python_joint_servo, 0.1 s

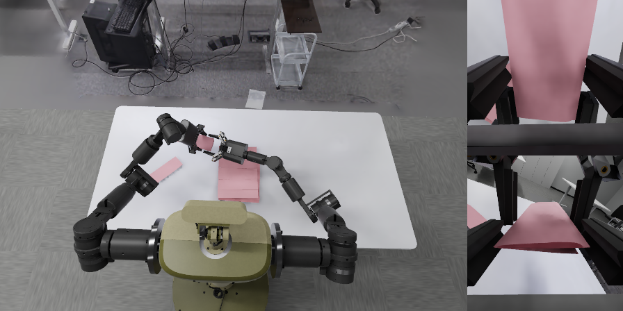R joints -58 83 52 -76 85 39 -90, 527 89 212, 37 91 -20, 85 -24 46, 71. L joints -139 -97 133 -91 -32 104 -129, 538 115 205, 26 -32 -91, 90 -27 35, 66. Camera -142 -41 1379, 46 0 -89, 4 -100 2
right.servo_j([-1.021, 1.448, 0.916, -1.323, 1.475, 0.678, -1.573])
right.gripper.move(0.071)
left.servo_j([-2.430, -1.696, 2.317, -1.595, -0.558, 1.820, -2.245])
left.gripper.move(0.066)

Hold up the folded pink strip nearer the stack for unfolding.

right.gripper.move(0.065)
left.gripper.move(0.064)
